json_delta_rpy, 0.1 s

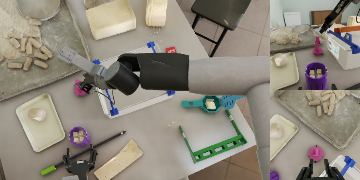R 548 63 131, 46 38 -80, 65 -76 1, 25. L 347 160 47, 92 -23 -31, -24 -97 0, 70. Camera 181 27 968, 30 -12 -94, -38 -93 0

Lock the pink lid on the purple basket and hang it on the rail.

{"right": {"position": {"x": 0.7, "y": 1.6, "z": -2.6}, "rotation": {"roll": 0.1, "pitch": 0.0, "yaw": -0.1}, "grip": 0.38}}
